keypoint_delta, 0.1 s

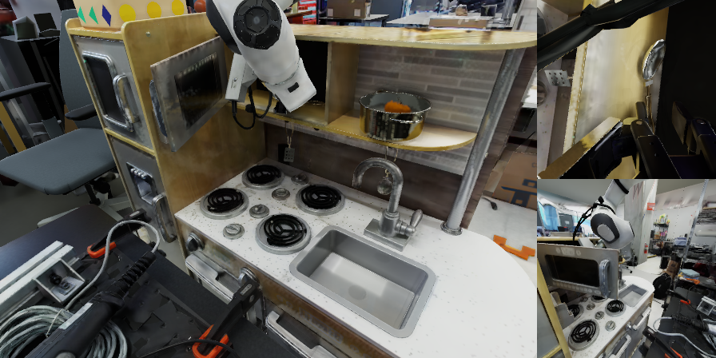R 47 233 746, 19 55 81, 25 -83 51, 26. Camera 509, -3 54 84, 100 5 0

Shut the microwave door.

R479468435497504499496496504
